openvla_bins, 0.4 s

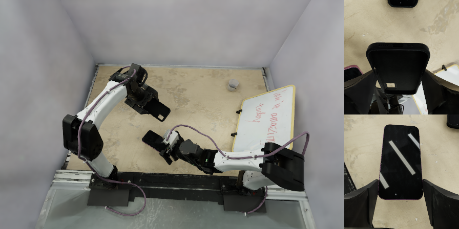R -30 153 840, -76 -24 60, 54 -75 39, 72. L -102 -45 874, 21 23 95, 57 -82 8, 75. Camera 910, -1 -49 -87

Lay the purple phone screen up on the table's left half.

128 146 158 129 127 129 89 159 144 139 119 122 134 99
